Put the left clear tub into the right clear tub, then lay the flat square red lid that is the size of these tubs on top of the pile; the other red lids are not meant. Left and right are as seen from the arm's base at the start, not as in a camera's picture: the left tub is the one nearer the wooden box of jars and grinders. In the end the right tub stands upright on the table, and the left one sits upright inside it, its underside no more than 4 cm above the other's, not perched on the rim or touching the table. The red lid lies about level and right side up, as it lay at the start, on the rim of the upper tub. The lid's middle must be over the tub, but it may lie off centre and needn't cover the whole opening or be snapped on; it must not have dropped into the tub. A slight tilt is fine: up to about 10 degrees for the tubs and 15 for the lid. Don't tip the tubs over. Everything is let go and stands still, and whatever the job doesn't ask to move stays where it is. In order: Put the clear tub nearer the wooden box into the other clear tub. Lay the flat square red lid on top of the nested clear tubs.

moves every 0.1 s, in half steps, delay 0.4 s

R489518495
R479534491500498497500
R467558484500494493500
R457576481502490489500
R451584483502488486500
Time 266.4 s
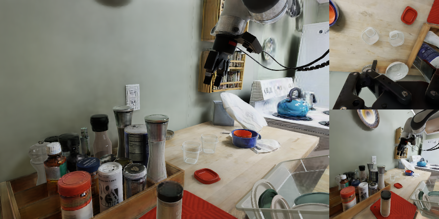C512 R539516418475597501443486419089e654418360

R449588487501486484500
R449588490501486484500
R448590493503486483500
R459564497502490489500
R462566498502490489500
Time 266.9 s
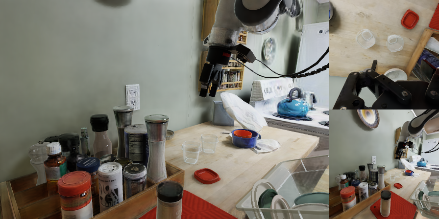C512 R534527414480598500447489416089e646418365

R464572498502490486500
R466582497504488485500
R470566496502492489500
R472568498500492490500
R477564502501492492500
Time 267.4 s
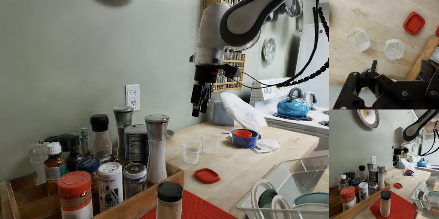C512 R528542412490599499455494411089e632420374

R480562502504492492500
R482556503503494493500
R484548502
R486538505
R489530505
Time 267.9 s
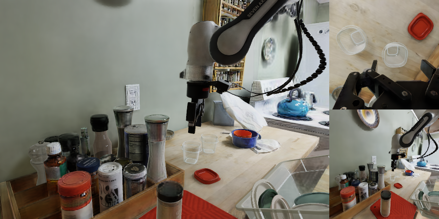C512 R525555410498600499461498408089e622424380

R492524506
R493520507
R495518506
R495518506
R496518508
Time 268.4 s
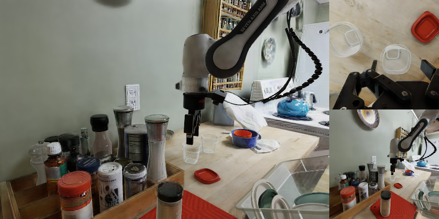C512 R524563410500600498464498407089e616428384

R496514508
R496508508
R497504510
R497502510
R497500510
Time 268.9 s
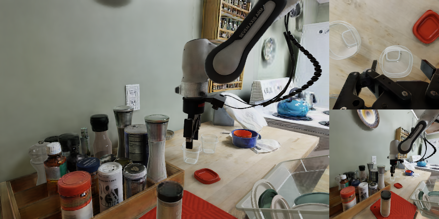C512 R524567409500600498464498407089e614429385

R497500507
R498500504
hold
hold
hold
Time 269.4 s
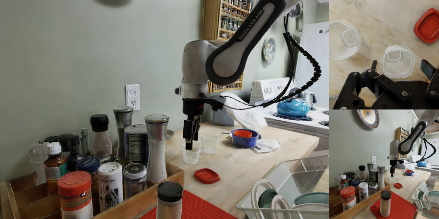C512 R524567410500600499463499407089e613429386

hold
R500500500500500500460
R500500500500500500460
R500500500500500500460
R500500500500500500460
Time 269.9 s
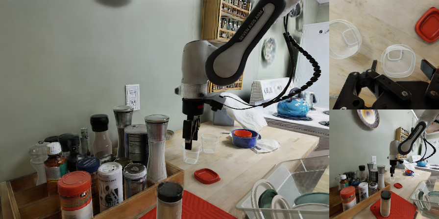C512 R523567410500600500463500407089e613429386

R500500500500500500460
R500500500500500500460
R500500500500500500460
R500500500500500500460
hold
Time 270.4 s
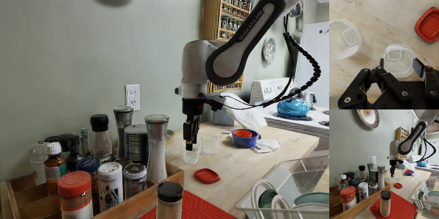C512 R523567411500600500463500407063e613429386

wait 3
R500482500
R500462500
R507426507500488500490
R521392512500478497490
R552382535499466498490
R577386553498458497490
R591418563496458498490
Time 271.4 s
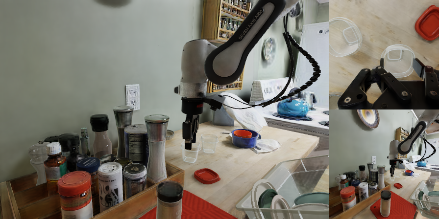C512 R522566411499600500463500407063e614429385

R595452558494462499490
R586476542494466499490
R569488525494474499490
R556492514494480499490
R546492509494484499490
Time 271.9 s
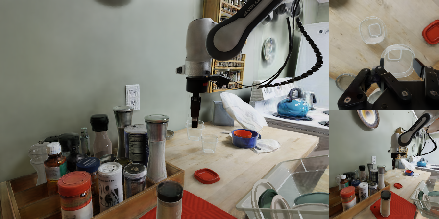C512 R529549421500600502481502402063e623424381

R542492507496486501490
R539492507494488502490
R535492505494490502490
R529492499494492502490
R525494497497494502490
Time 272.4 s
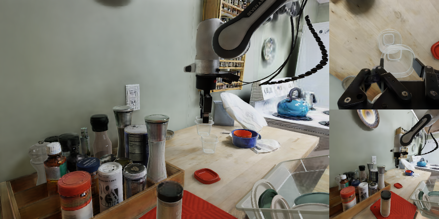C512 R538548429501600502494502400063e628422380

R525496497497496502490
R526496499497496502490
R526496501495496503490
R522494499495496503490
R518492497496496505490
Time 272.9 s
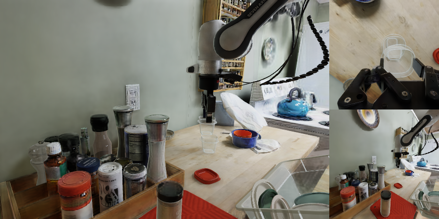C512 R541549432501600502497502400063e629422381

R514492492498496504490
R513492491498494504490
R513492491498494504490
R511492492498496504490
R511492492
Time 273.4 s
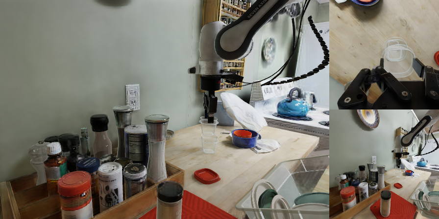C512 R543549433502600501496501400063e629422381

R508492494
R504496495
hold
R496502498
R497502500
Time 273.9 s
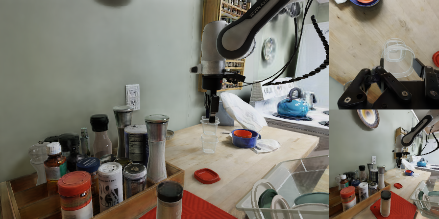C512 R544548432501600501498501400063e630421380

R496502501
R497502502
R497502502
R497502502
R497502502
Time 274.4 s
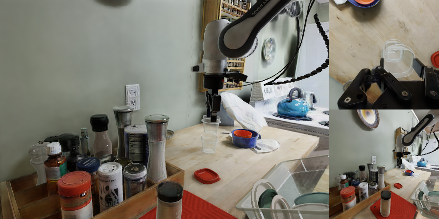C512 R545548432500600501498501400063e632421379

R496502501
R496502501
R496502501
R497502502
R497502502
R497500502
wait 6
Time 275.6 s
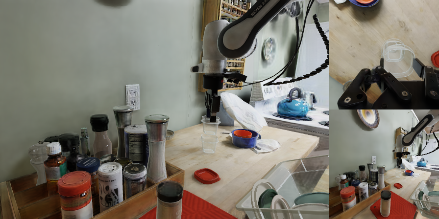C512 R544548432500600500498500400063e631421379

R502516499
R500532500
R500552500498502501490
R500568500
R502568499
R504562499
R504546499
R506534501
R508522501
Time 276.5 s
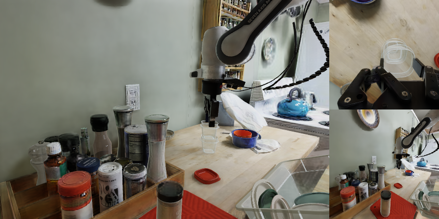C512 R543554432500600499498499400063e628422382

R508516501
R508510501
R508506501
R510504503504502499526
R510502503504502499526
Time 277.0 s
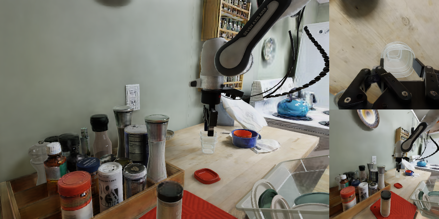C512 R543562431499600498498498400063e624425386

R511502502504502499526
R508500501504500499518
R507498500503500500509
R504496499
R503494498
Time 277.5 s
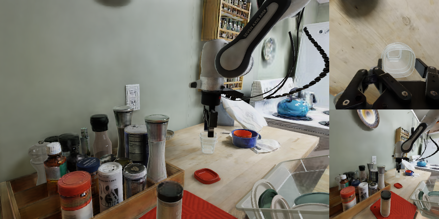C512 R543563432499600498497498400075e623425386

R502494499
R500494497
R500496497
hold
hold
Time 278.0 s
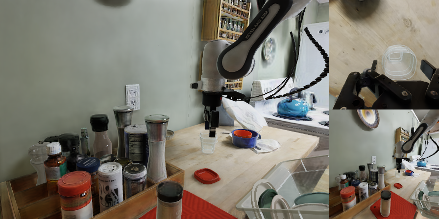C512 R544564432499600500497500400089e624425386

R497486492
R496472483
R488468455499512498500
R485472427498524497500
R488480435498522497500
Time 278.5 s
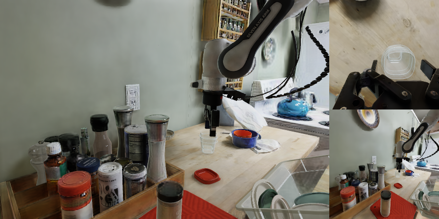C512 R544563432499600500497500400089e624424385

R489492429496530498500
R490498431496538498500
R490506426496546498500
R485510420496548498500
R482512420497550500500
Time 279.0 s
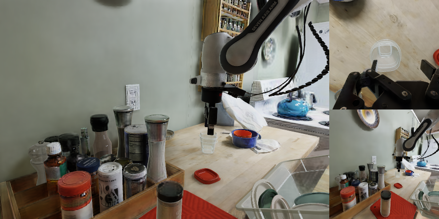C512 R541559424498600501488501401089e626423381

R480516421497550500500
R481520425499550498500
R480524426500550500500
R477530430500550500500
R476536431498550501500
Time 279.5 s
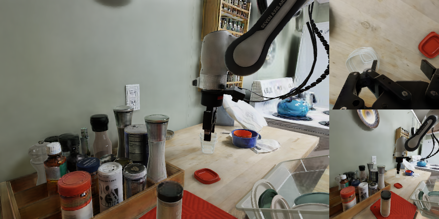C512 R539560412500600501463500407089e626422378

R475546434497550500500
R476552436497552500500
R477560443497546500500
R480560451497538500500
R482558461499530498500
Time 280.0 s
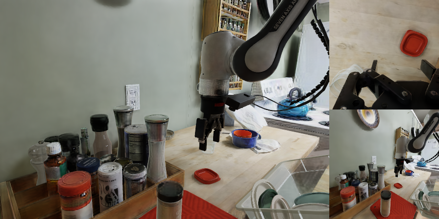C512 R536564397500600501433500426089e624423376

R485544476498522497500
R485540486499514498500
R484534494497508500500
R483534497
R483534497
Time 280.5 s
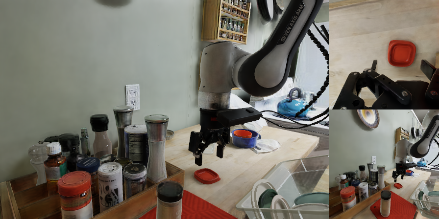C512 R534571387499600501417500445089e618425376

R485530496
R483530497
R483530497
R484528499
R484524499
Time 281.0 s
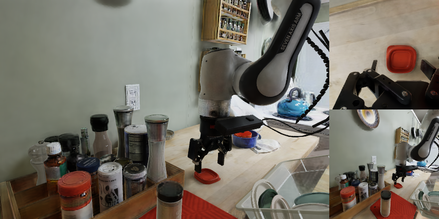C512 R534576385500600500413500450089e614427378

R484520502
R484516502
R484512502
R486512500
R486512500
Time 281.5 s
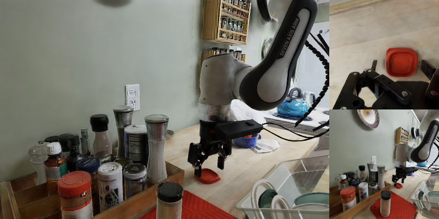C512 R534579384500600500413500450089e612428378

R488512501
R491510501
R496506501
hold
hold
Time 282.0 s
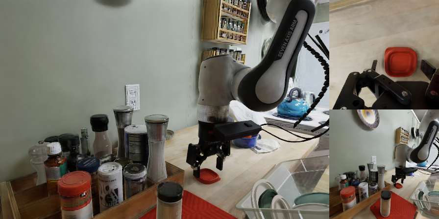C512 R533580384500600500413500450089e611429379

R503496500
R503496500
R504496499
R504496499
R504496499
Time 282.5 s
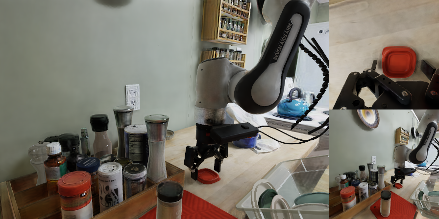C512 R531581384500600499413500450089e609430380

R504496499
R504496499
R504496499
R504496499
R504496499
R504496499
R504498499
R504500499
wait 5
R497500500500502500460
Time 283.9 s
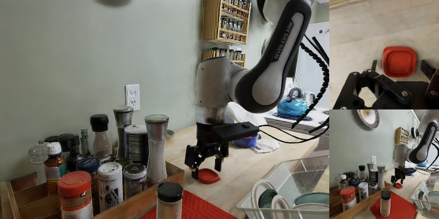C512 R532581385500600500413500450089e610430379

R497500500500502500460
R497500500500500500460
R497500500500500500460
R500500500500500500460
R500500500500500500460
R500500500500500500460
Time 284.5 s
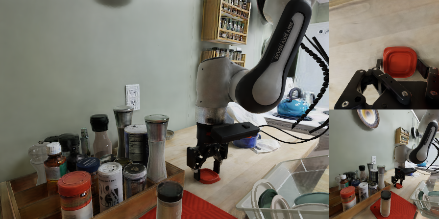C512 R532581385500600500413500451071e610430379

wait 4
R498482501
R500464503
R506434523500508500490
R512410541500518500490
R520402569498530501490
R529404592498538501490
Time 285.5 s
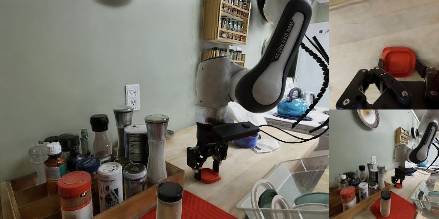C512 R532580385500600500413500451068e611429379

R533422599498540501490
R536440595498540501490
R531456581496536501490
R529464575496534501490
R527468576496534501490
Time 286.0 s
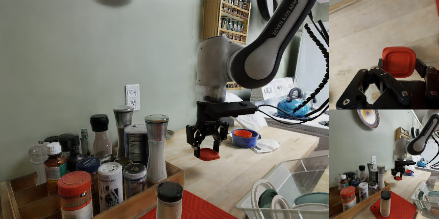C512 R533567393501600501408501461068e620424377

R523468577496534501490
R518472578497530502490
R514476571497526502490
R511480561497522502490
R506486547496520501490
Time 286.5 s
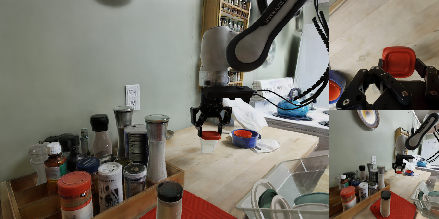C512 R539557412501600502401501485068e628422377

R503490539494514502490
R500494532494508502490
R498498528494506502490
R499500526
R496502522
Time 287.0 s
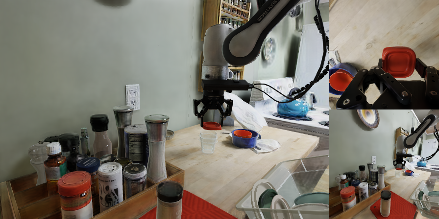C512 R543553425501600502400501500068e630421378

R495506521
R495512521
R494516519
R494516516
R490514514497496502490
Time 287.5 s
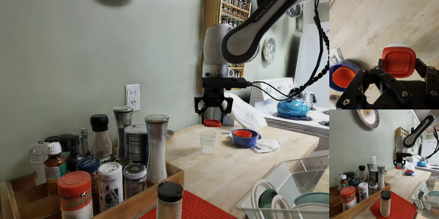C512 R545552429501600502400501504068e631421379

R488510511497496502490
R488510511497496502490
R488508511497496502490
R488508511497496502490
R488508511
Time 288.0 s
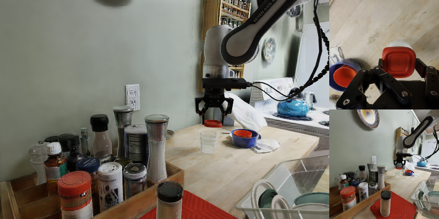C512 R546553430501600501400501505068e630421379

R490508507
R492506503
R496502501
hold
hold
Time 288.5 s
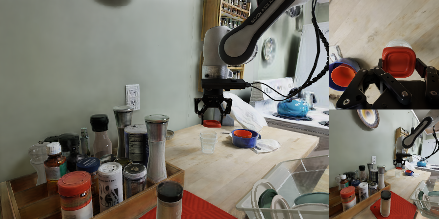C512 R545553431501600501400501504068e629422380

hold
R500498497
R502498496
R502498496
R502498496
R502498496
R503498498
R503498498
R503498498
R503498498
R503498498
R504500499
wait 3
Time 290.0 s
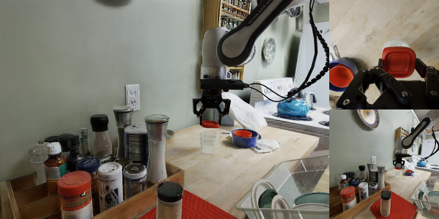C512 R544554432500600500400500503068e628422381

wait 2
R494510502
R489518505500498500490
R489528505
R489538505
R492540506
R493538505
